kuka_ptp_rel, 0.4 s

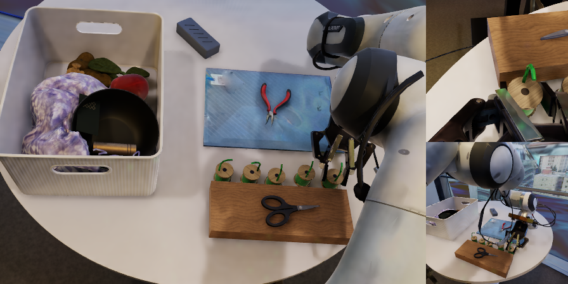R joints -19 60 4 -73 -9 79 -3, 461 -164 32, -80 12 -59, 15 99 0, 39. Camera -26 190 847, 56 -9 -83, 3 -99 13

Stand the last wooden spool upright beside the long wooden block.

PTP_REL {A1 0.05, A2 0.06, A3 0.02, A4 -0.02, A5 0.01, A6 -0.12, A7 -0.03}
GRIP(53.5)
